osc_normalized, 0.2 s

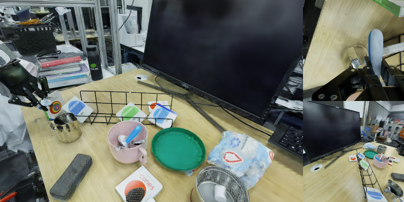R 303 283 115, 35 -17 -92, 86 46 24, 18. Camera 286 -305 447, 55 62 -55, 76 -65 3

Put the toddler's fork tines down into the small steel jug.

[0.016, -0.031, 0.077, 0.070, 0.161, -0.141, 1.00]
